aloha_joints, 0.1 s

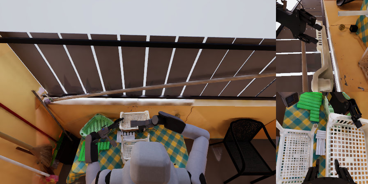R joints 78 35 -68 -116 33 64 47, 356 63 391, 17 55 -82, 97 7 25, 36. L joints 5 24 -17 -103 38 -61 -30, 436 184 372, 60 -80 0, 0 0 -100, 35. Camera -74 72 1280, 68 -2 -73, -1 -100 2
[0.086, 0.422, -0.297, -1.794, 0.667, -1.067, -0.525, 0.50, 1.357, 0.606, -1.187, -2.023, 0.583, 1.110, 0.819, 0.51]

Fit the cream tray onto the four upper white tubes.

[0.105, 0.456, -0.278, -1.801, 0.683, -1.041, -0.463, 0.00, 1.402, 0.722, -1.153, -2.052, 0.592, 1.010, 0.901, 0.53]
